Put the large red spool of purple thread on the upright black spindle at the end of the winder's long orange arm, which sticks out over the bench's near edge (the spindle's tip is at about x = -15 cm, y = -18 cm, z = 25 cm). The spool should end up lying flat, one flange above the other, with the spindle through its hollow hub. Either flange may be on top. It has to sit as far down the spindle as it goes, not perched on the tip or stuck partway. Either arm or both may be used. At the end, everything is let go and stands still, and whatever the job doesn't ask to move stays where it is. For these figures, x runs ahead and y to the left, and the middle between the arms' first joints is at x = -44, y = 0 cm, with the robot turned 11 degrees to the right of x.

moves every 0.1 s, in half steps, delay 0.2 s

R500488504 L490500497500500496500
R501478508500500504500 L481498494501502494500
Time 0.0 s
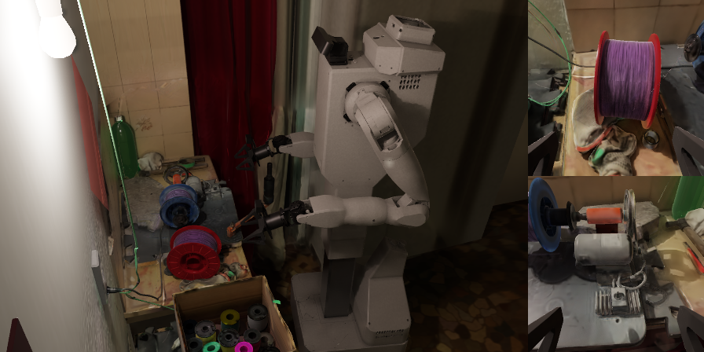C534 R459793706408536487486501599089e617783721 L471792587407535490488497599089e627784610

R499450514499500510500 L461498486499504488483
R498434520499502512500 L442490480499506486483
R498444518497502510500 L448486483499506490491
R498444516497500510500e498500518 L446484482499506490484
R498438520497500510500e496500520 L442494482500508484484
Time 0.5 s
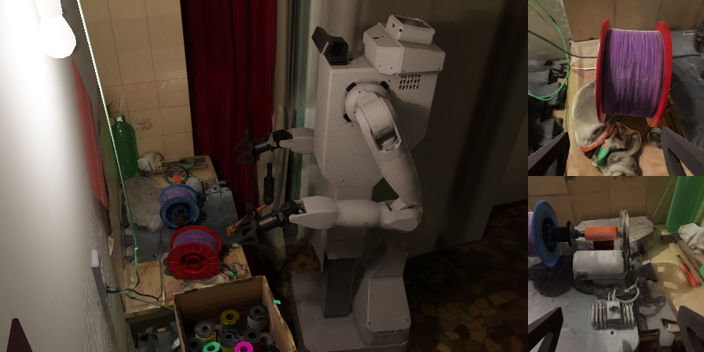C534 R458781709405529487487501599089e617783722 L463793583411544491490499599071e618787606

R498430524499500512500 L436498477500508482491e412518441
R498426522499500512500 L434482475499506488489
R498428518499500512500 L444484478499506488488
R498426520499500512500 L449490485499504488493
R498428520499500512500 L463494490499504490496
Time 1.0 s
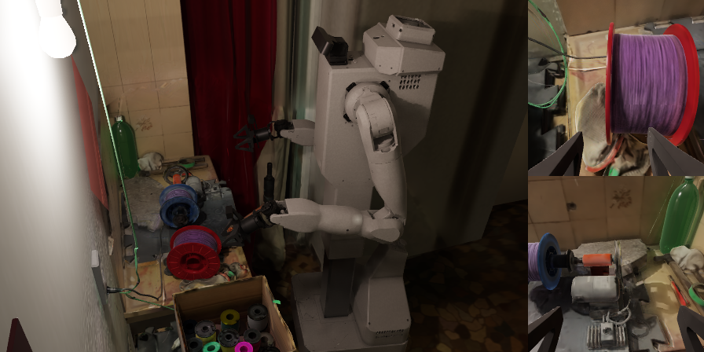C534 R458766714403521487486501599089e616783725 L451793578418557496495500600042e601790595

R496426520497500512500 L472490495501504494500e469492434
R496430518497500512500 L482492498e485484408
R497454510499500508500 L490496495498504496500
R499464508499500506500 L495496487494502497500
R499466510497500506500 L498496496
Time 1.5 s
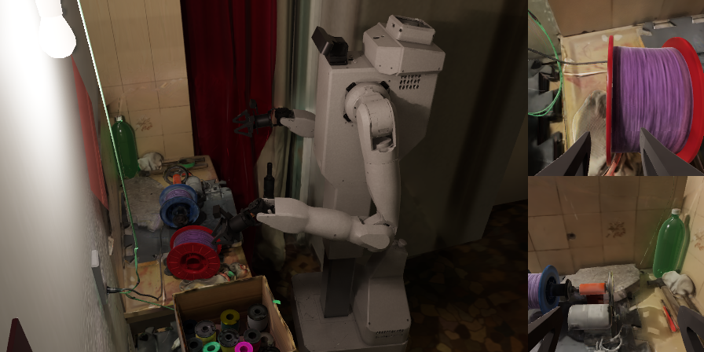C534 R457750718402512486486501599089e612784727 L445793577421562499497498600038e592790585

R499462512497500508500 L499496508
R499466508499500506500 L499496506e500494476
R499474508 L499498506e501492468
R499478506500500504500 L500498504
R500486504 L497494492
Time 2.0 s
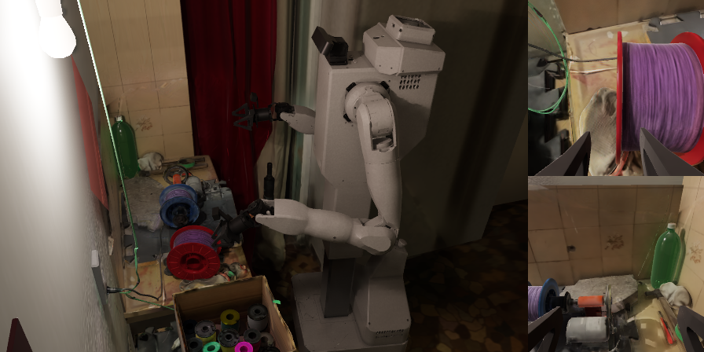C534 R457744720401508486486501599089e609785727 L445794578422563499497498600038e592789580

R500490502 L498496498
R499486506 Le501490466
R499482506498500504500 Le502486458
R500480504
R500488502 L499498492
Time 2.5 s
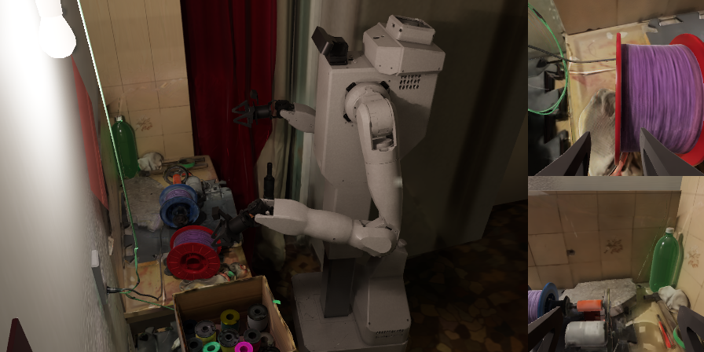C534 R457740721401507486486501599089e608786728 L445794578422562499498498600038e592788576

R500492502
L500500504e500492478
L500500504e500492478
L502502504
L501498494
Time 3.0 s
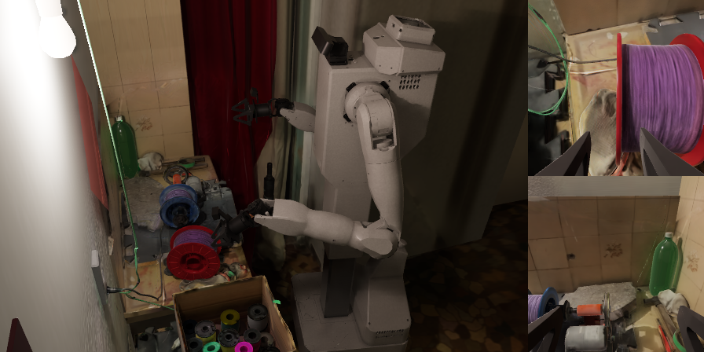C534 R457739722401506486486501599089e607786728 L445794578422562499497499600038e592786572

hold
hold
hold
hold
hold
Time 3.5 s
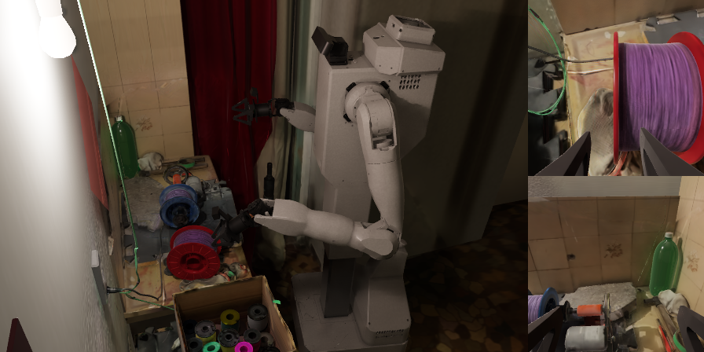C534 R457739722401506486486501599089e607786728 L445793576422562498497500600038e592786571

hold
L494504501
L490508501
L478516502500500500493
L472522501500500500493e477488467
L476518500e480484460
L481512494500502500495
L481508486498498500495
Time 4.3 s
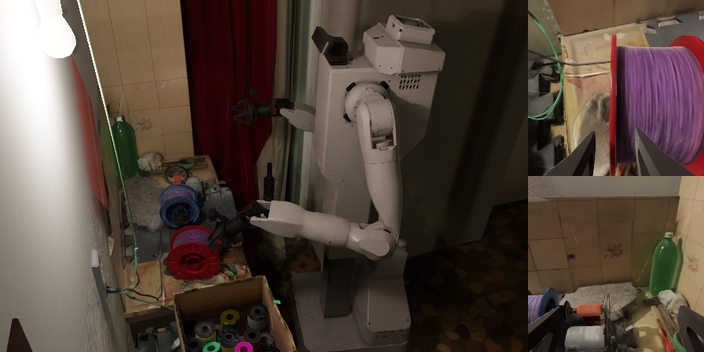C534 R457739722401505486486501599089e607786728 L441797579422562500498497600031e589785569

L484512496
L486512503e487486471
L487512505e486482460
L492506501
L489500487
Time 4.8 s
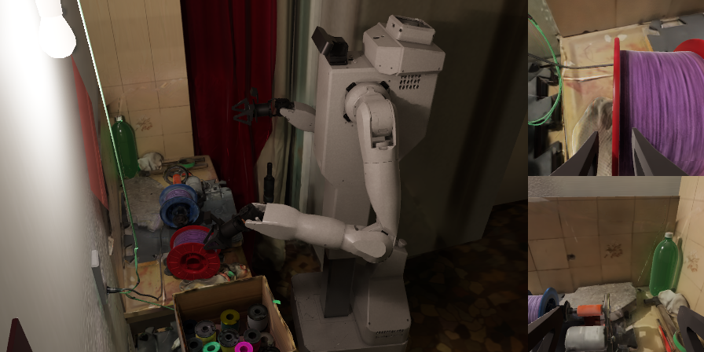C534 R457739722401505486486501599089e607786728 L437800579422562500497497600026e586783564

L488506497
L490506499e491486473
L496504502500500500474e495486473
L500502500500502500474
L499500494498500500488
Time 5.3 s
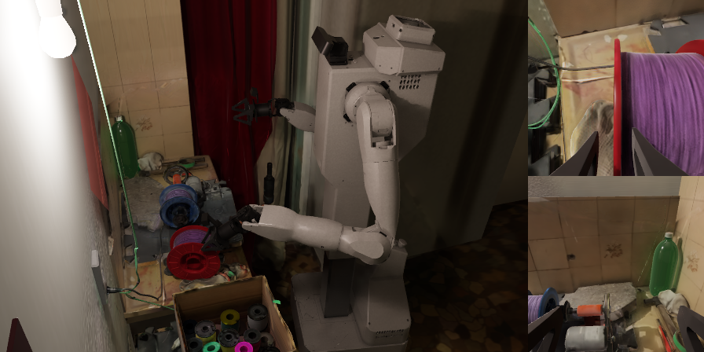C534 R457739722401505486486501599089e607786728 L435800578421562499497498600013e584781559

L500502500500500500495
L500502502500502500495
L500502500500500500495
hold
hold
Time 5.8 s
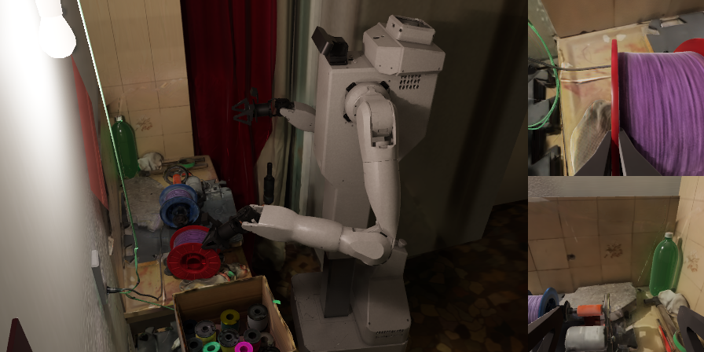C534 R457739722401505486486501599089e607786728 L435800577421562498497499600005e584779556

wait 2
L500494500
L500488500
L504472496504500500495e499486474
L507460493508502501495e500478462
L517444492518506502495
L519426488526504505495
L523416488535502510495
L526414499539506512495e536464447
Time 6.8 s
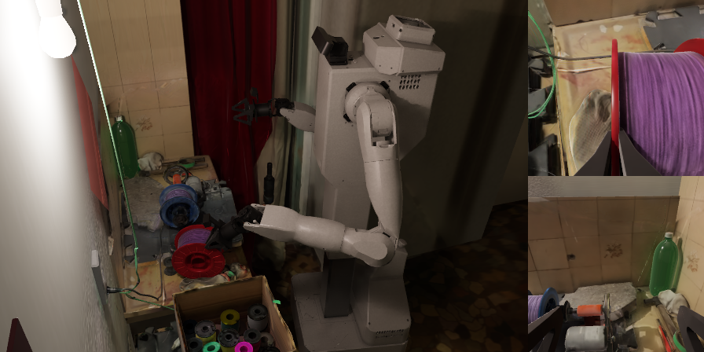C534 R457739722401505486486501599089e607786728 L440797574425566505497489599005e587776551

L535422514543508510495e543456438
L544424519543510508495e547454438
L546422519541508508495
L542424522539506510495
L545430547545510509495e545468470
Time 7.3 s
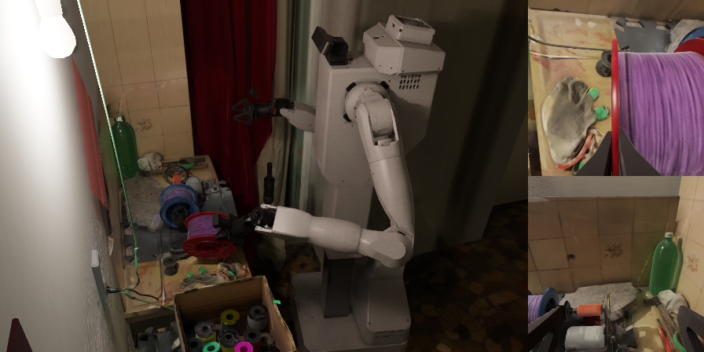C534 R457739722401505486486501599089e607786728 L451785574425560527499458591005e597770543

L554436566548516505495e546458461
L537446552532514505495
L530442539527508507495
L528438543533506507495e525472476
L529440551535510508495e522464466
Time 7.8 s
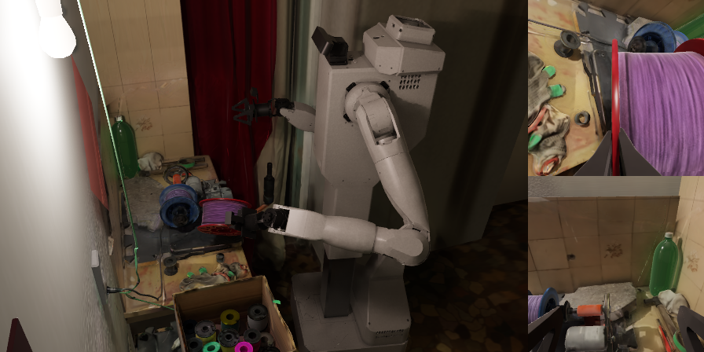C534 R457739722401505486486501599089e607786728 L461779581428553545503437578005e607764538

L537444568534516505495
L537442566534514505495
L530446559534510505495e517482488
L533444570538512504495e512480483
L534442576538514504495
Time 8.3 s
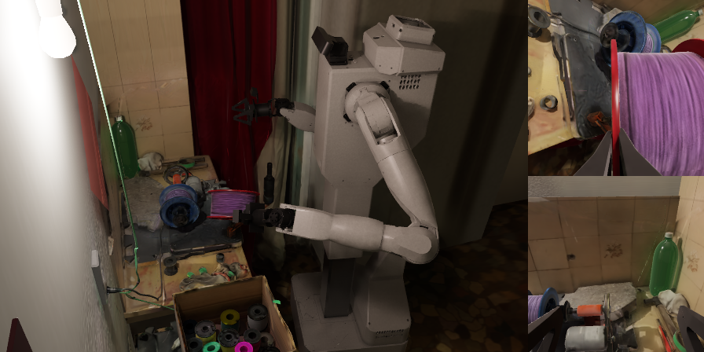C534 R457739722401505486486501599089e607786728 L470775592432542560505421561006e612761536

L529442567534512505495
L530444577538514504495e502496496
L534446584538516502495e497494492
L530444579536516502495
L524444577536516502495
